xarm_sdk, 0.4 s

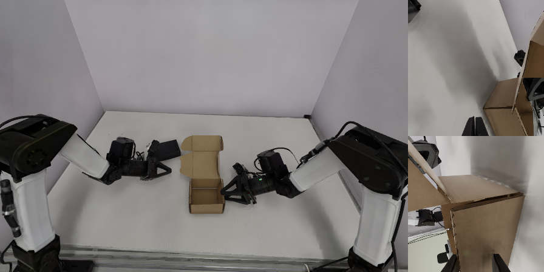R 244 -73 50, -5 91 -42, 1 -42 -91, 30. L 335 138 55, 28 -87 -41, -38 -49 78, 0. Camera -172 1 675, 75 1 -66, 2 -100 1
right.set_servo_cartesian([243.8, -73.1, 50.3, -114.8, 0.8, 2.7])
right.set_gripper_position(287)
left.set_servo_cartesian([335.3, 138.3, 54.9, 117.5, -27.9, 3.9])
left.set_gripper_position(0)

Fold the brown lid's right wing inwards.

right.set_servo_cartesian([245.7, -72.1, 51.5, -115.2, 0.9, 2.5])
left.set_servo_cartesian([336.8, 133.2, 63.1, 115.6, -30.2, 2.9])
